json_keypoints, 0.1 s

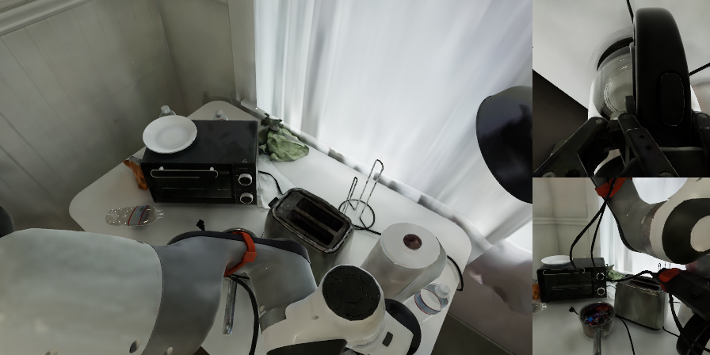R 387 -424 197, 15 -20 -97, 78 62 -1, 40. Camera 178 -328 913, 53 31 -79, 51 -86 0
{"arm": {"points": [368.6, -400.0, 313.3, 363.3, -443.2, 197.5, 410.4, -405.8, 197.0]}}

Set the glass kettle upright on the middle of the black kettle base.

{"arm": {"points": [367.2, -407.0, 309.2, 378.0, -437.8, 193.3, 393.7, -425.4, 193.2]}}
